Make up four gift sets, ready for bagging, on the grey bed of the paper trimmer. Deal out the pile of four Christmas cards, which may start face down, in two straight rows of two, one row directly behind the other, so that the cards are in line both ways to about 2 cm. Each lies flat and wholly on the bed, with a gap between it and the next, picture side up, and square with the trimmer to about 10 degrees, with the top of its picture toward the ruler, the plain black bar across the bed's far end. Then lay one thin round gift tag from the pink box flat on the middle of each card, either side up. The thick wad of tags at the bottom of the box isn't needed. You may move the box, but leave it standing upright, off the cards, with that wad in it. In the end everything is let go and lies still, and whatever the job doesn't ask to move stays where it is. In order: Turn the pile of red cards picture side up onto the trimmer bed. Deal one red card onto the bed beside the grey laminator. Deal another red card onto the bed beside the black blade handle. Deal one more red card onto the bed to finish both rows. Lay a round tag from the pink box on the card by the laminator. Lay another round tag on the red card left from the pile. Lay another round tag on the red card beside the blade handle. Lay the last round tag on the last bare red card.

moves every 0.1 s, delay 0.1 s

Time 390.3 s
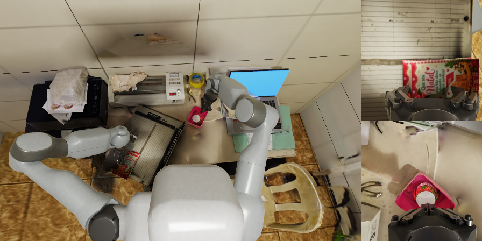C566 R539780389480598494527500404000e573651323 L427794322495599488459487410089e379658295

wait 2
L501499502
L503498504
L504498507
L504499508
L503500507
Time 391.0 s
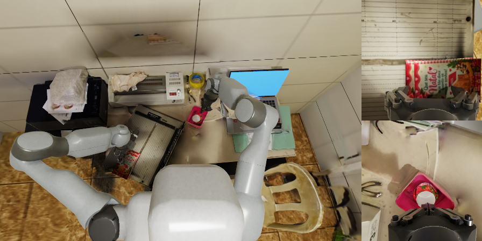C566 R539780389480598494527500404000e573651323 L428793323495599488459487410089e380658296

L503500506
L503499505
L502499504
L501502502
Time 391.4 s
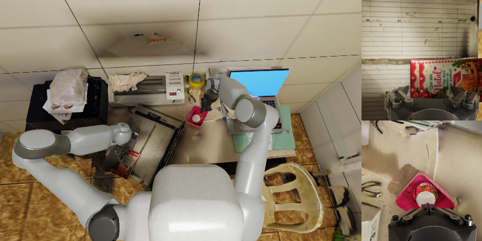C566 R539780389480598494527500404000e573651323 L429793326495599488459487410089e381658298

L501504500
L502503500
hold
hold
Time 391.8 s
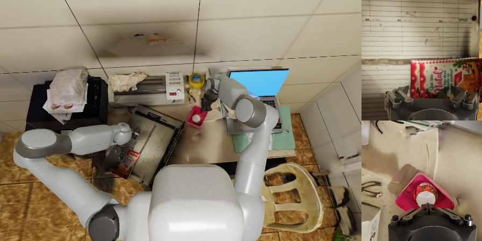C566 R539780389480598494527500404000e573651323 L429794326495599488458487410089e381659298

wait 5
L498500495
L496500491
L495500490
L497499493
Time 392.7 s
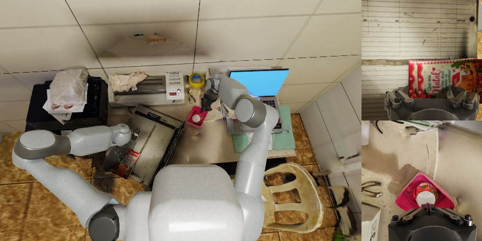C566 R539780389480598494527500404000e573651323 L428794324495599488459487410089e381659297

L497500494
L497500494
L497500493
L497500494
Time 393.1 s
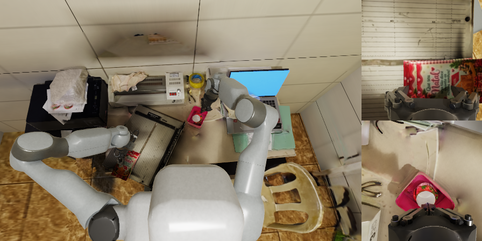C566 R539780389480598494527500404000e573651323 L427794322495599488459487410089e379659296

L497500494
L498500496
L499500498
hold
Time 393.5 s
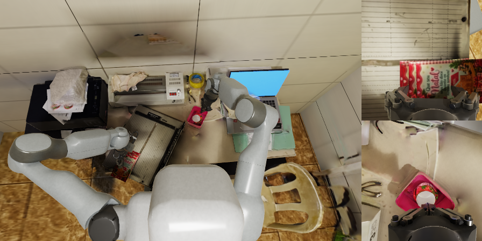C566 R539780389480598494527500404000e573651323 L427794320495599488459487410089e378659294

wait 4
L497500496
L495500491
L497500494
L501499500
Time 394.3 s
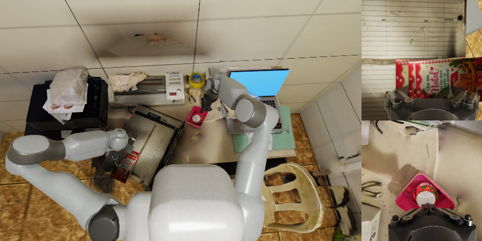C566 R539780389480598494527500404000e573651323 L425794318495599488459487410089e377658292

L501498503
L501497502
L499498496
L498499492
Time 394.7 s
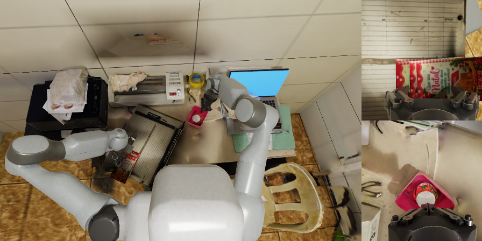C566 R539780389480598494527500404000e573651323 L425794319495599488459487410089e377658292

L497500490
L498500494
L498500495
L498500496
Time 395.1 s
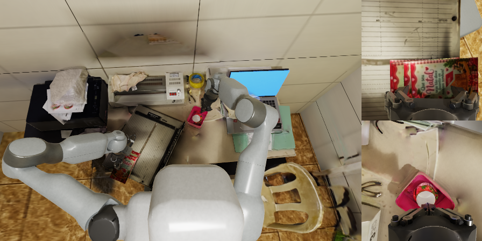C566 R539780389480598494527500404000e573651323 L424794316495599488459487410089e376658290

L498500495e500496499
L498500495
L498500494
L500500496
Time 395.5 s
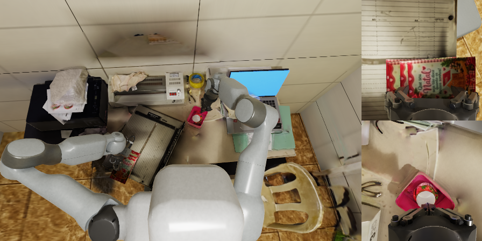C566 R539780389480598494527500404000e573651323 L423794314495599488459487410089e375657289

hold
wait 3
L501499503
L503498507
L507498517
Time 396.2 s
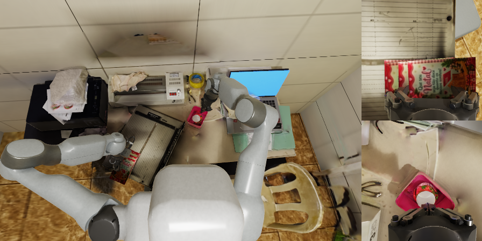C566 R539780389480598494527500404000e573651323 L423793314495599488459487410089e376657289

L511499524
L511501528
L510501526
L506501517
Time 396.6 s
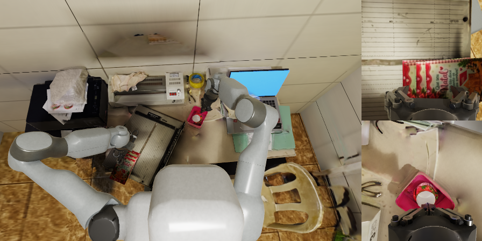C566 R539780389480598494527500404000e573651323 L427793323495599488458487410089e380657296

L503503508
L501506501
L500504497
L499501494
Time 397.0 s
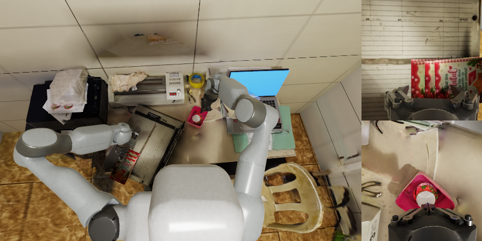C566 R539780389480598494527500404000e573651323 L429795326495599488459487410089e382658298

L497501490
L496501490
L496500491
L498500495
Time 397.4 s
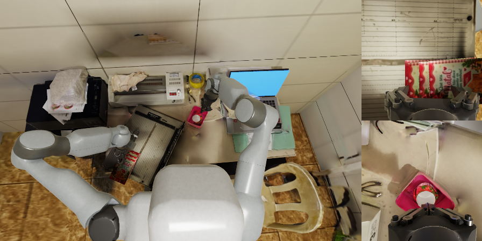C566 R539780389480598494527500404000e573651323 L427795323495599488459487410089e381658297

L498500496
L498500495
L498500494
L498500494e500496499
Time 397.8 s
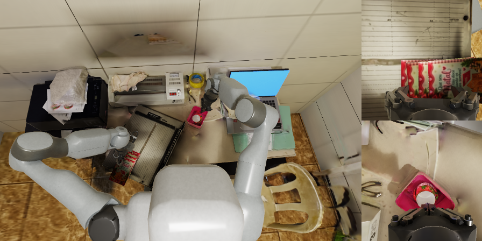C566 R539780389480598494527500404000e573651323 L426795321495599488459487410089e379658295

L497500494e501495499
L499500496
L500500498
hold
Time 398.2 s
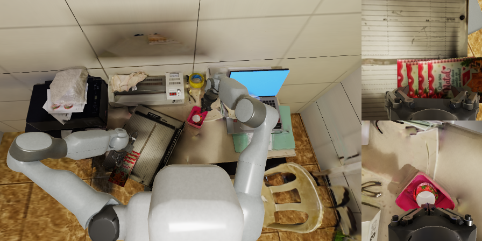C566 R539780389480598494527500404000e573651323 L425795320495599488459487410089e379656295

hold
L501499501
L502497503
L501494501502500499500
L499492498505500497500
L498491493507500496491
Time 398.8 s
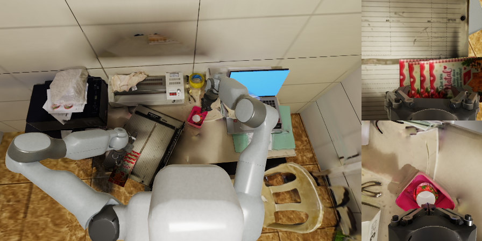C566 R539780389480598494527500404000e573651323 L426793320496599491458490410089e378656292

L498489491508500496491
L498491488510500496486
L497493485511500495491
L496495478513500493482
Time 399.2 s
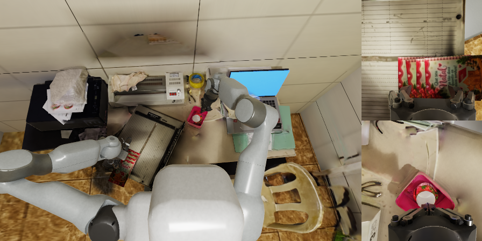C566 R539780389480598494527500404000e573651323 L424789318502600505458505409077e369656276

L495495476516500492486
L498496472517500490478
L493494474521500490484e517434487
L486495465521499490479e519439495
